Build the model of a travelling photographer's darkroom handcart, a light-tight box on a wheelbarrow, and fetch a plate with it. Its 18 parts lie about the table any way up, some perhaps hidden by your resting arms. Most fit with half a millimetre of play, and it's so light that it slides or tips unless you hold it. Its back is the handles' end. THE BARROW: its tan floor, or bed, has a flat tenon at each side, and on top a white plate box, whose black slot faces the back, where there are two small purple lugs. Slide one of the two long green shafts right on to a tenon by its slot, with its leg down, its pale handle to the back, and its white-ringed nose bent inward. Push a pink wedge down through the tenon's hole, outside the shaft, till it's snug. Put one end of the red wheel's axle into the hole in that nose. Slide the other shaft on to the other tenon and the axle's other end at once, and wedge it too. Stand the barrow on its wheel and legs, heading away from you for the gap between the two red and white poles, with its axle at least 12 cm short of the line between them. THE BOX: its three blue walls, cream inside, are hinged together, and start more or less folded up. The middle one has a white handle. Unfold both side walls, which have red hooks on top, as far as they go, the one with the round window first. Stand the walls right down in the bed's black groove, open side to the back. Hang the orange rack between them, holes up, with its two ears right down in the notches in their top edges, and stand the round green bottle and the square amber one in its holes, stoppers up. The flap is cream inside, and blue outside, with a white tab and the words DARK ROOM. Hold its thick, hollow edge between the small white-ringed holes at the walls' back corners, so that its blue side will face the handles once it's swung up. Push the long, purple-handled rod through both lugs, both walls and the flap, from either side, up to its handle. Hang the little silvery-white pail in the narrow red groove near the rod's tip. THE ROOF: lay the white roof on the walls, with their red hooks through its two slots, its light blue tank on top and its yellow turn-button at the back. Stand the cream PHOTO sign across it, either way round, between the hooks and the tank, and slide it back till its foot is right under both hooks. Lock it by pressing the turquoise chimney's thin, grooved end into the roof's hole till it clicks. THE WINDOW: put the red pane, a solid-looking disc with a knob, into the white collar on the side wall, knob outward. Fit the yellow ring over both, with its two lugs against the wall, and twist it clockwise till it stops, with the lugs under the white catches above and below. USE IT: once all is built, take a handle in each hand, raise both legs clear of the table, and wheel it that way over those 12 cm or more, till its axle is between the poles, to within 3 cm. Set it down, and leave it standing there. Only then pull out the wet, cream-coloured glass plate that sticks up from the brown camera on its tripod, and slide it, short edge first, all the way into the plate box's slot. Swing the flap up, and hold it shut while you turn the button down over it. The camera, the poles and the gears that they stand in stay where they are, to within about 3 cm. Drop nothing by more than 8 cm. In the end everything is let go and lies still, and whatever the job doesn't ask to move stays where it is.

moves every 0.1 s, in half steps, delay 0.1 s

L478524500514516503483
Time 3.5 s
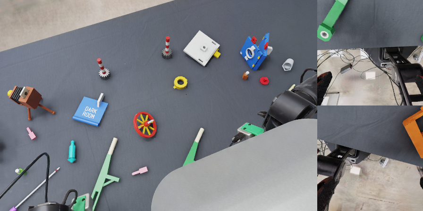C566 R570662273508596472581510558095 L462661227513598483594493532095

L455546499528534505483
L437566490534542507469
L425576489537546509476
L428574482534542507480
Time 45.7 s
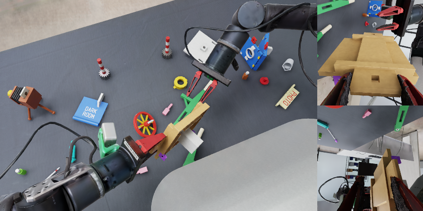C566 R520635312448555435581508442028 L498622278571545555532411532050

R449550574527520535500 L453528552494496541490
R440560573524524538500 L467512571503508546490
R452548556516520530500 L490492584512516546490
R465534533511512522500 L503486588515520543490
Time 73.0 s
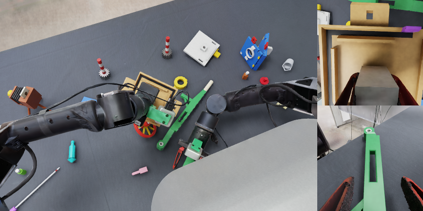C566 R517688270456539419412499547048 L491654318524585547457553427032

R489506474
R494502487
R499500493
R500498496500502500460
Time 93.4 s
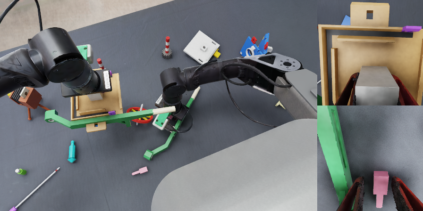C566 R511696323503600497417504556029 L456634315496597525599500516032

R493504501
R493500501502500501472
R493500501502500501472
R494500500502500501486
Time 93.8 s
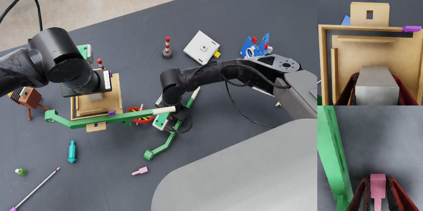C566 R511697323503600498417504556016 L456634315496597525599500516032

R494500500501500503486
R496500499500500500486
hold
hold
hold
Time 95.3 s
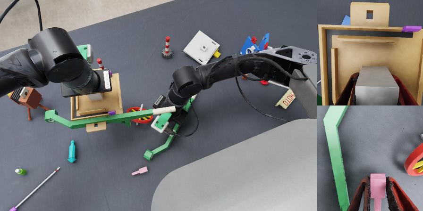C566 R503687315476597490418485555015 L456634315496597525599500516032

R480498459480502550490 L504464549504522523490
R470496462482506549490 L519456559503520514490
R467488454482504549490 L515464543503494497490
R466480445482504551490 L510476519500470483490
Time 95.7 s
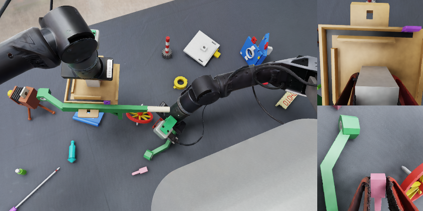C566 R496685305439576477430462561015 L456628323487595526599513504032

R474468442477506551490 L507516505500456478490
R483460439474506548490 L507546505504450480490
R496448451473510545490 L524576505507454483490
R502440458471514544490 L533590509507458488490
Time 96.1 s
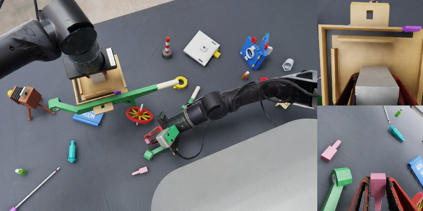C566 R489677294415544471450450571015 L458630325491596525594500535032

R516436481467520539490 L546594510508468490490
R527434496463518537490 L559590515511476494490
R524462505480510522490 L543558506506490496490
R513492505496504505490 L524526499
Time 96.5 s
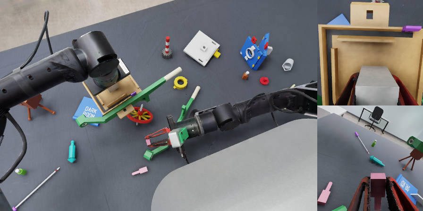C566 R491664291404512475472457586015 L464647327489595529582492557032

R504500500 L506502500
hold
hold
hold
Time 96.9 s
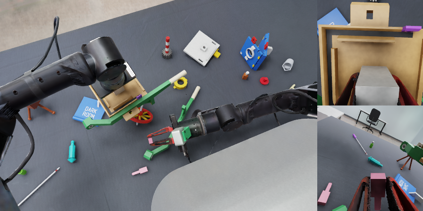C566 R492664291404511476473457586015 L466649327490595529582491556032

hold
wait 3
R501500503498502499490 L515528506497498503490
R500498504497504501490 L528556511491496505490
R500498506497508503490 L548582511487496506490
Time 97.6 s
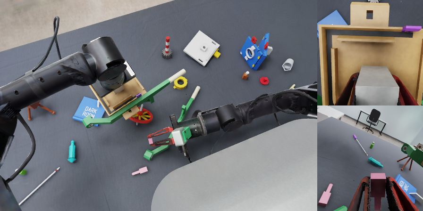C566 R492664291404511475473458587015 L466650329488595530582492557032

R499498508497512503490 L562592508485498505490
R497496512490524504490 L552576504488500504490
R493490517484534507490 L540552501492500503490
R492484529473556513490 L522524500
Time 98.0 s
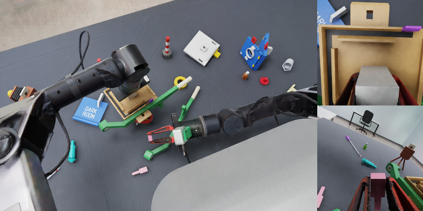C566 R491662293401505484483457589015 L475665331485596522580498559032

R491484537467572517490 L508512497
R490484530468572521490 L501504496
R484476528471570525490 L500504496
R482474527472572526490 L500504496
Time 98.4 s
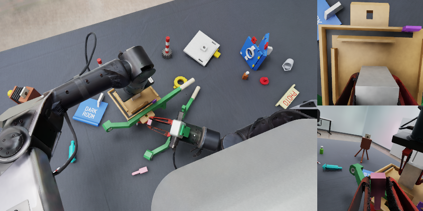C566 R491658304407494535536476590015 L477667331485596522580499560032

R480472529472572526490 L500504496
R478480517478556523490 L499504497
R477490510484542519490 L499504497
R483506506489522511490
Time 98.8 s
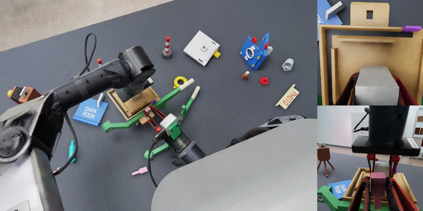C566 R490653311434491575575499566015 L476667331484596521580500560032

R484514498496504505490
R491510496
R498508499
hold
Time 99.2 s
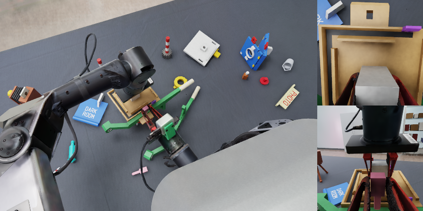C566 R488655312439491579579503561015 L476667331484597521580500560032

hold
hold
R496502499
hold
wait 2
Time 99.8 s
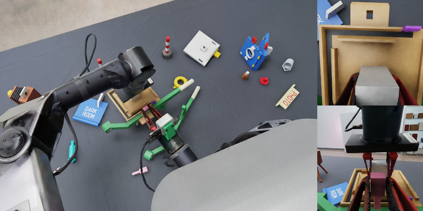C566 R488655312439491579579503561015 L476667331484597521580500560032

hold
R499506497
R501512498
R503518499503500499490
R504520500
R504520501
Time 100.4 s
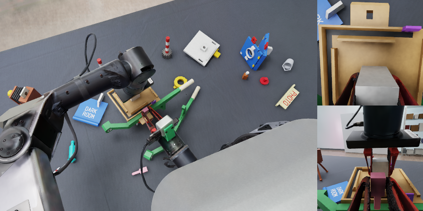C566 R488657312439490579579503561015 L476667331484597521580500560032

R501518503
R501512503
R502510501
R500504500
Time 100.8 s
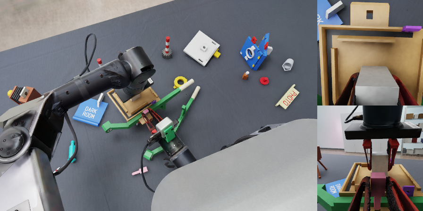C566 R488660312439490579579503561015 L476667331484597521580500560032

hold
hold
hold
R501504503500498500490
R503506503
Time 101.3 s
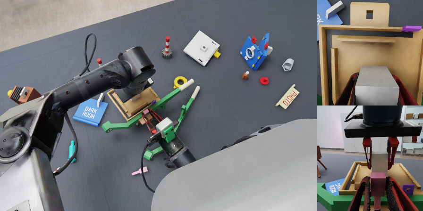C566 R488661312439490579579503562015 L476667331484597521580500560032

R505506504
R503506503
R501510503
R501512503
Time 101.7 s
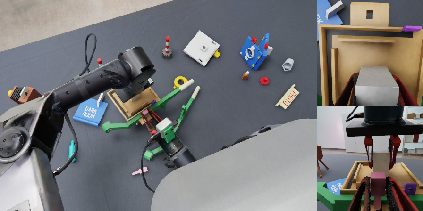C566 R488661312438490578578503562015 L476667331484597521580500560032

R501518503
R501522503
R501528503
R499526502
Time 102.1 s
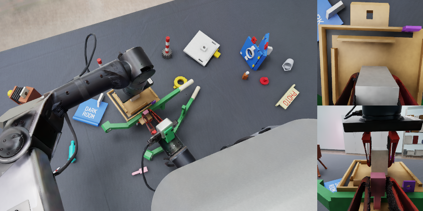C566 R488664312439489578578502562015 L476667331484597521580500560032

R499520502
R499518502
R499516502
R502516501
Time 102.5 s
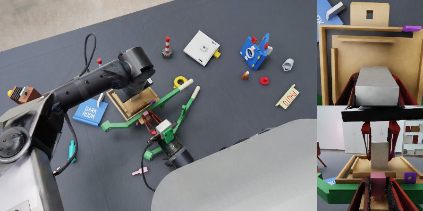C566 R488667313439488578579503562015 L476667331484596521580500560032

R503514499
R503514499
R503514499
R503514499
R503514499
R503514499
R503512499
R503510499
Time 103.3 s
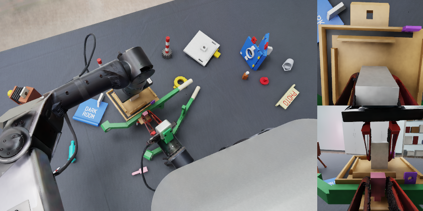C566 R487667313439487578578503562015 L476668331483596521580501560032

R503510499
R503508499
R501508498
R503506499 L501496503
R503506499 L501496503
R502504501 L501496503
R502504501 L499496502
R504502501
R506498500
R506494502
R505492504
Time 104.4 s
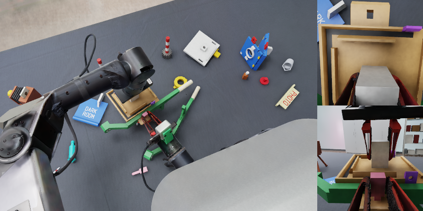C566 R487667312438489578578503562015 L476668330484597520580501560032

R504492506500502500514
R502494505500502500512
R502492505502500501509
R500476506507500503500 L500512496
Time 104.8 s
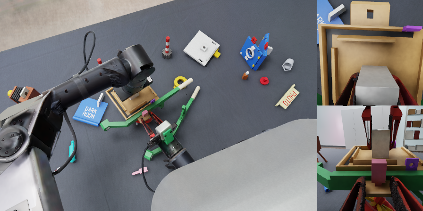C566 R488670312438493578578504562025 L476666331483596521580501560032

R501478509507502503500 L500512494
R500478506507500503500 L502512494
R497484503 L500510496
R497490501 L499506497
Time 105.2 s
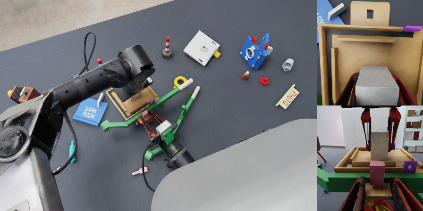C566 R488669312438492578578503562026 L476666331484596521580501560032

R512496481
R526500463
R531502450502492501500
R531504444502486501500
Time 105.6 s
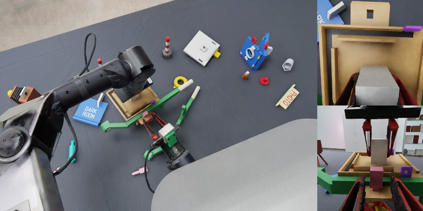C566 R491667309438489577578502563026 L476667331484597520580501560032

R509490463504470506500
R487482480504456510500
R481486499497452514500 L479484509503506499490
R477492508487452516500 L458466518507512499490
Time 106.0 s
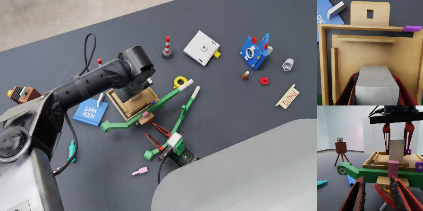C566 R490666300422485560560507580026 L476667331484597521581501559032

R480502503478452511505 L429444521510514497490
R484508496476452506505 L412430521512516498490
R484510485471454501500 L413422506512520498490
R480514479470458499500 L421418492509524499490
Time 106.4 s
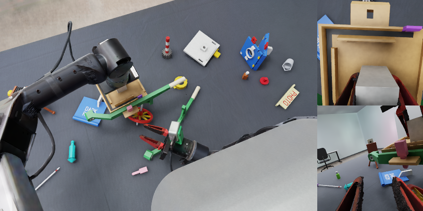C566 R486666298406485531526528592030 L465658334489595528588496547032

R479516472465460495500 L438418471503530497490
R480522470465460490500 L449416456501534498490
R480522475460464486500 L466426435496540500490
R478524480459468484500 L478436422493546501490
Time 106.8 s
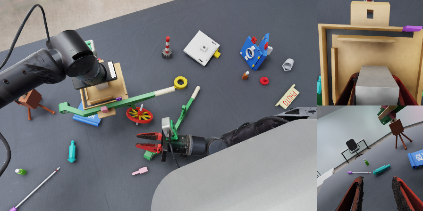C566 R482670291400494505501552585030 L455644327497595530597495523032

R478522491457472478505 L487452415490552503490
R480522501460474475505 L487460415492554503490
R490516515461478469500 L485468429496550505490
R498518527467482463500 L485474442500548504490
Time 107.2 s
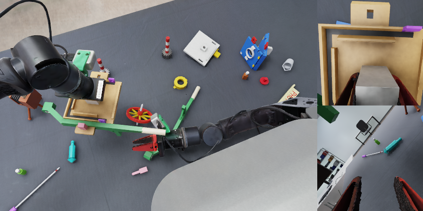C566 R479675289402510484497577563035 L454635311506597524599498484032

R520512542470486458500 L486482460501536503490
R538510550478488452500 L487488473502522501490
R556500566488490450500 L494492489503512499490
R566490576488494450500 L500494496
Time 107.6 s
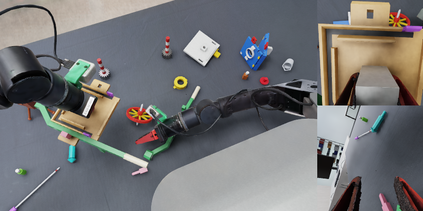C566 R484679295412534468517587546035 L451633304509597522592501461032

R563478586495498455500 L502494501
R557470588498500458500 L503494499
R532466591504502463500 L503494499
R513468596511502468500
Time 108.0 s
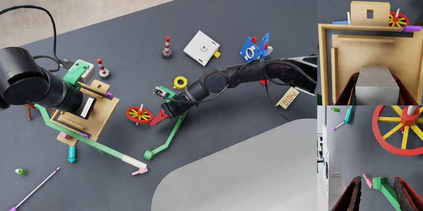C566 R495676307427557463541581542035 L451633304509597522592500460032

R482486581519504475500
R454502561522508479500
R451510532519506486500
R456514512512502492500
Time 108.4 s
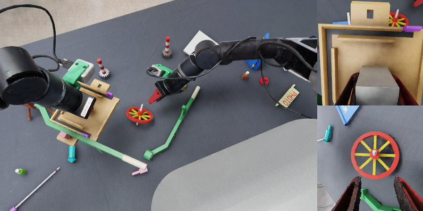C566 R493673326439575476559564548035 L451632304510597523592500460032

R475510503506500496500
R490504498
R497502497
hold
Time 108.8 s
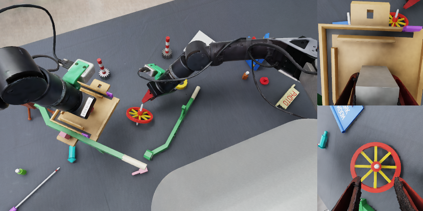C566 R489675328440577479561561551035 L451632304510597523592500460032

hold
R486520492
R473538487498502499500
R467546480496500500492
R467544480497498501492
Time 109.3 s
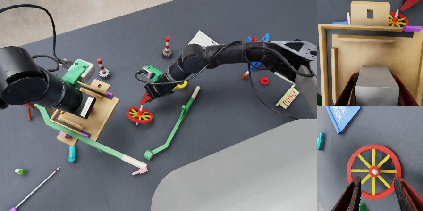C566 R487679327441578480562560550034 L451632304510597523592500460032

R477528488500500500493
R484518491
R491508496
R494504498
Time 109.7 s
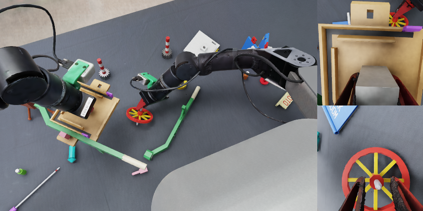C566 R483684325441578479562560550026 L451632304510597523592500460032

R498502499499500502475
R497502501499500502475
R500502500500500500488
R500502500500500500495
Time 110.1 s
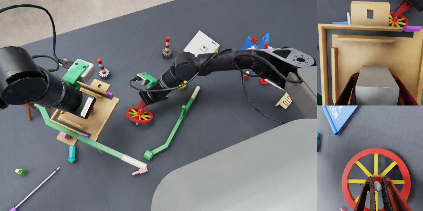C566 R482684325441578479562561550006 L451632304510597523592500460032

R499502497500500500495
R500502500500500500495
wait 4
R501480498
R503458497
R498432510490504504495
R491414527481508510495
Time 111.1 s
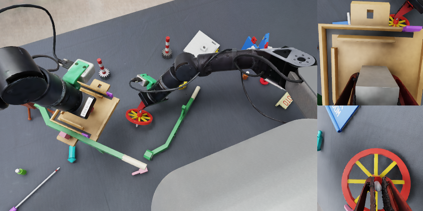C566 R482681323440577476562563547006 L451632304510597523592500460032

R483402547467514517495
R476396559452518522495
R474394569443522522495 L525488497495510502490
R471392566441522524495 L551476492490522503490
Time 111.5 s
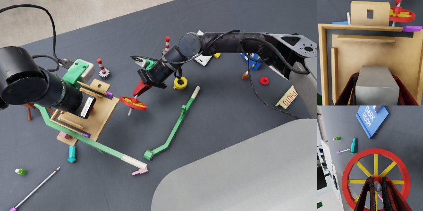C566 R479663330429560462557580521006 L451632303510597522591500459032

R469398555445520523495 L577458490488528502490
R470404553448520522495 L585446491489526500490
R476426538461514517495 L589446499493520501490
R481446527475508514495 L591452509496512500490
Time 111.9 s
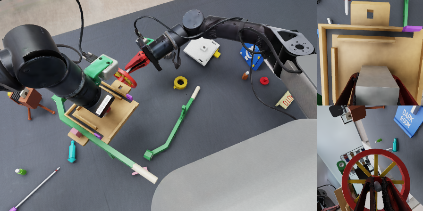C566 R474645341416532456544587479006 L466624301514598513583495445032

R489468511489502506495 L587490524502506501490
R494484504 L579522538506502502490
R498488499 L563554543508502501490
R499488502 L551570540509502499490
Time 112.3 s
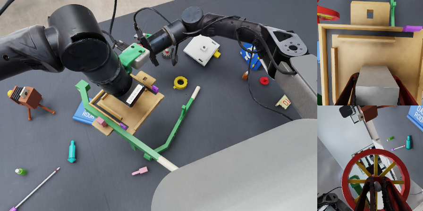C566 R472641344414525456540587471006 L481622306514598515581498442032

R499488502 L534562527507502499490
R499488502 L521548517
R497494497 L510526508
R495500491 L505512504
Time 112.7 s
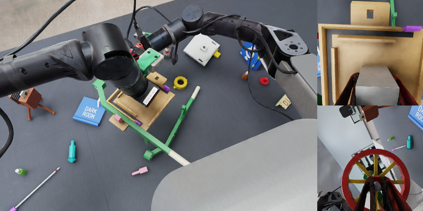C566 R472640344414525456540587471006 L486632311514597519581500441032

R495504491 L504504501
R495504491 L501504503
R498504495 L501504503
L501504503
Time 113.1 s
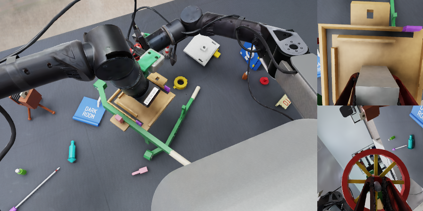C566 R471640343414525455540587471006 L487632312514597519581500441032

L502504501
hold
hold
hold
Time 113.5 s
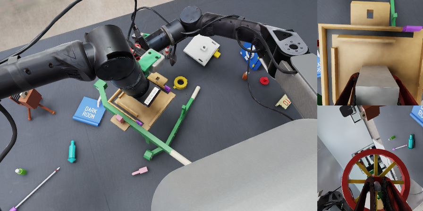C566 R471640342414524455540587471006 L487633312514597519581499441032

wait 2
R498500495
R495500491
R493498486
R491498485
R491500485
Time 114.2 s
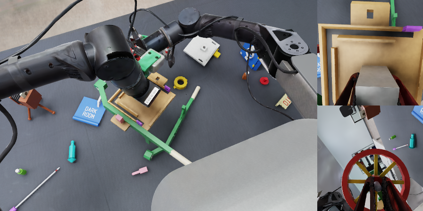C566 R469640340414525455540587471006 L487633312514597519581499441032

R491500485
R489500485
R488500482
R488500482
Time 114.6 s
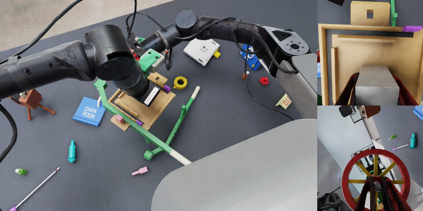C566 R467640337414525456540587472006 L487633312514597519581500441032

R490500483
R491500485
R493500491
R498500495
